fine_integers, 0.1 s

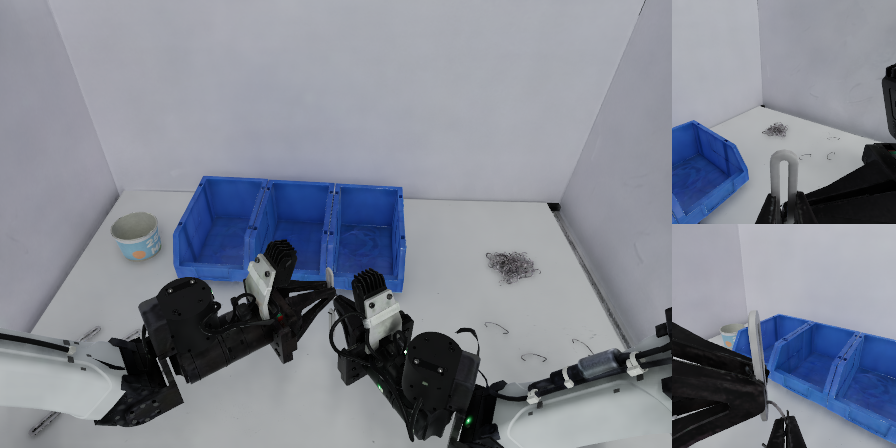R 266 -7 218, 83 56 -2, 56 -83 1, 3. L 263 19 251, 57 -82 0, -82 -57 0, 12. Camera -133 0 706, 76 1 -65, 2 -100 2
26556,-688,21794,-19031,-5889,-18759,306,26295,1911,25083,16426,-8542,16401,1243

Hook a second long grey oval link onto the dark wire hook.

26573,-698,21819,-19032,-5890,-18759,132,26394,1722,25185,16658,-8669,16232,888
